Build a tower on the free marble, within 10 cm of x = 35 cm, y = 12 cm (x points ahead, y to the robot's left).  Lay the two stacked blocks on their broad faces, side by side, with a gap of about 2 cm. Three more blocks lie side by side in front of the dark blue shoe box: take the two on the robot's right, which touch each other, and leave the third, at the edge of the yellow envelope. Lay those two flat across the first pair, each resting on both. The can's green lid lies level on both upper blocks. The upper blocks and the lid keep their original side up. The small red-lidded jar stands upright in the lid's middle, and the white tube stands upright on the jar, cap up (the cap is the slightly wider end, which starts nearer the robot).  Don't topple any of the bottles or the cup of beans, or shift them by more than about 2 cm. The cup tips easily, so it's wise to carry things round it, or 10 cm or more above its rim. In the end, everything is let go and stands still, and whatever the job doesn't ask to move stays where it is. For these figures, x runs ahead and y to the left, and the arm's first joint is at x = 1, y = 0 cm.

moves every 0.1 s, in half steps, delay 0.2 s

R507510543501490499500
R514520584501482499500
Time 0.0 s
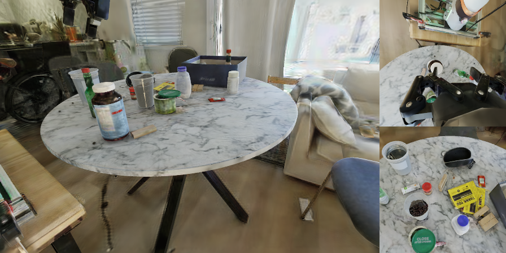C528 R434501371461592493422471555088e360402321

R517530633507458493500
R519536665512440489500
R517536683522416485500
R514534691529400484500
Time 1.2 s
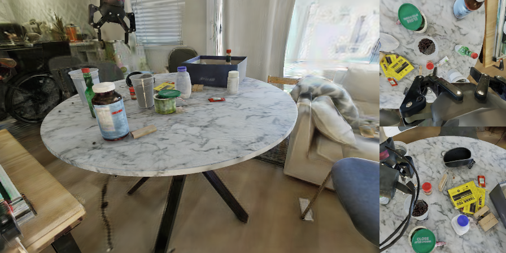C528 R431511433481598497424484437088e373405348

R533560654529390530500
R539564645525392532500
R547568627518404530500
R550570613512414527500
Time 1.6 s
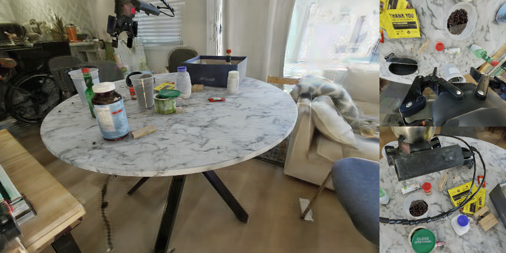C528 R432518454471596499473491404088e381413365

R546572597508426526500
R543574586505436523500
R541576572504444518500
R540578562504448516500
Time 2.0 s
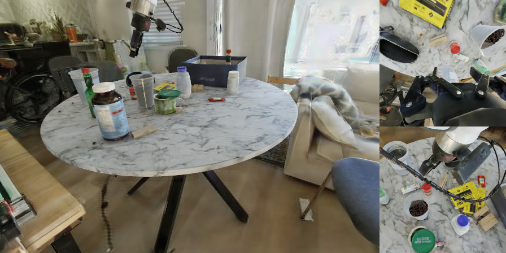C528 R436528468462592490516496401088e394432383

R534574547504456513500
R527570537504462510500
R519564526501470507500
R512560519501476504500e523644525
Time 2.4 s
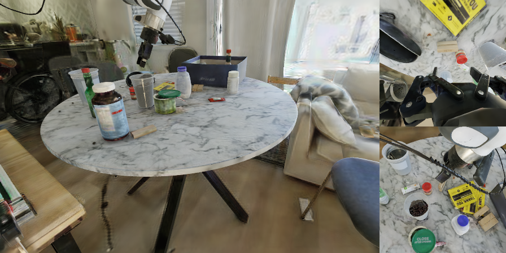C528 R439540475458589480540499408088e402453393

R511556517504486502500e515602513
R510552516506494500500
R508534506503500500500e510528499
R504522502
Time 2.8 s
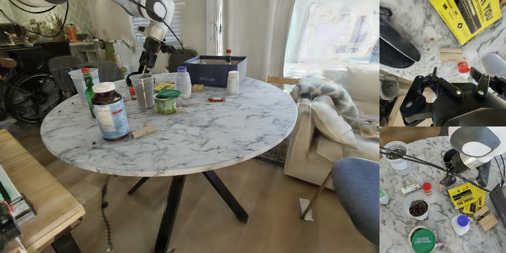C528 R440550478458588475550499413088e405469397

R501506501501502501500
R499498499
hold
hold
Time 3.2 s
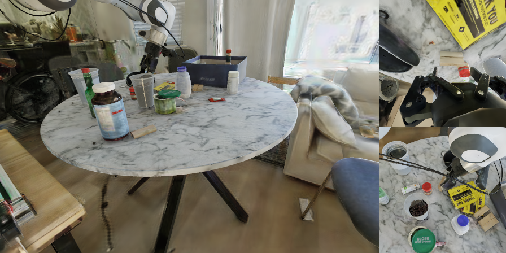C528 R440553478458588476550500413088e405472397

hold
hold
R499500499
hold
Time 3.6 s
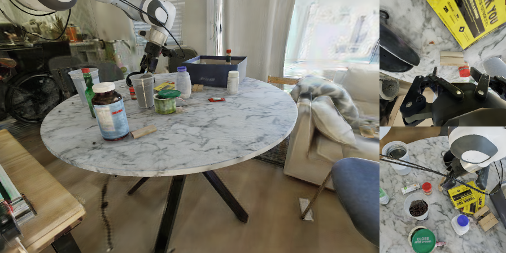C528 R440553478458587476550500413088e406472397

R500502497
hold
hold
hold
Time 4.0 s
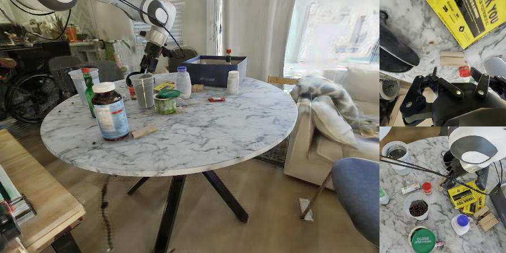C528 R440553478457587476549500413088e406472396

hold
hold
hold
hold
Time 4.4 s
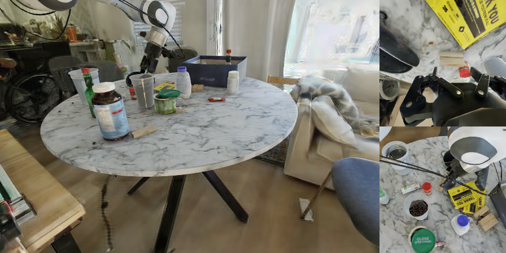C528 R440554478457587476549500413088e406472396

hold
hold
hold
hold
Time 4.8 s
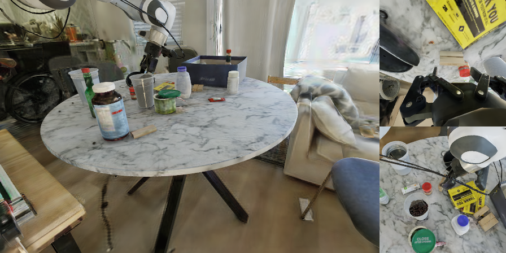C528 R440553478457587476549500413088e406471396

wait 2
R496506496500506500500
R490512490499514501500
R486524488499518501500
R483530491500522503500
R483534500501518504500
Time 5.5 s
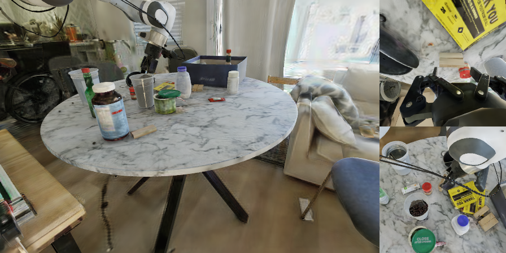C528 R440555477458588477547499411088e406469396

R486538505501512504500
R490528507501506504500
R493520510501502504500
R494514511
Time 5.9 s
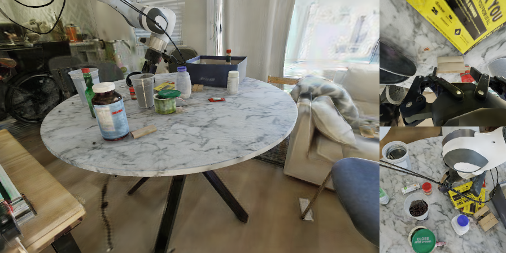C528 R440561476457588479541498409088e406466395

R495512513e513522496
R495512513e513522496
R500512511
R505512509
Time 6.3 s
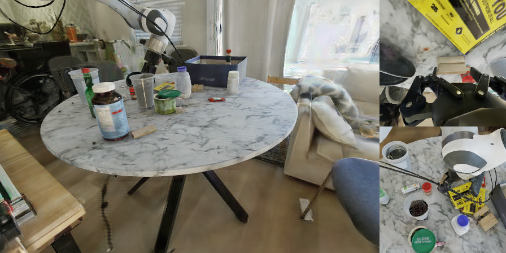C528 R439561476457588479541498409088e407466395

R505512509
R505510509
R505508509
R504504507
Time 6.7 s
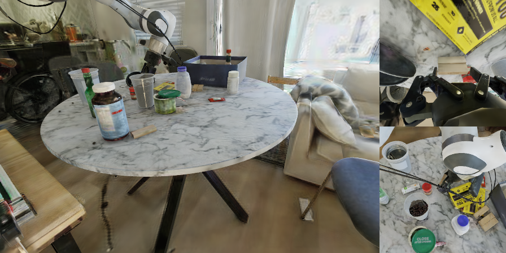C528 R438562476456587479541499409088e408466394

R503500506
R503498503500500500472
R500496500500498500472
R500496497500498500473
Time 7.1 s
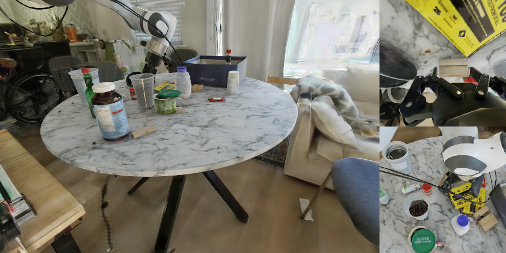C528 R439563477456587480540500408087e408469394

R496496496499498501484
R497498494499498501485
R497498494499498501485
R499498496499498501485
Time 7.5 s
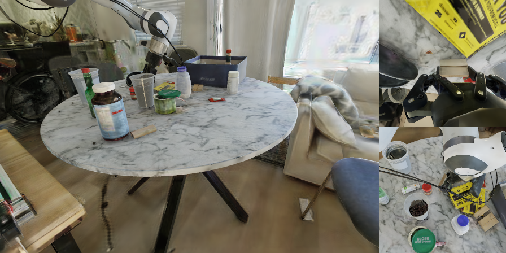C528 R439563478456588481540500408075e408469394

hold
hold
hold
hold
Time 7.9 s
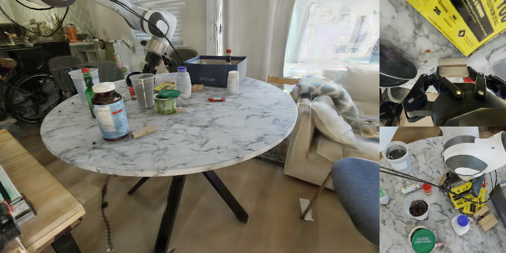C528 R439563477455587480540500409075e408469394

hold
hold
hold
hold
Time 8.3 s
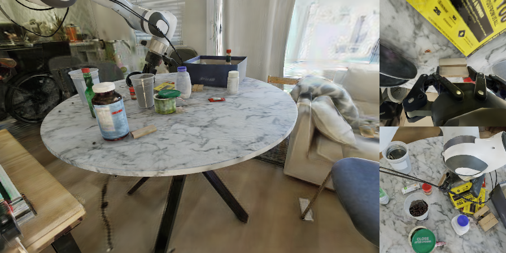C528 R439563477455587480541500409075e408469394

hold
R493468493500502497490
R489436486499504496490
R479412473502508490490
R471398458502512484490
R463400444505516479490
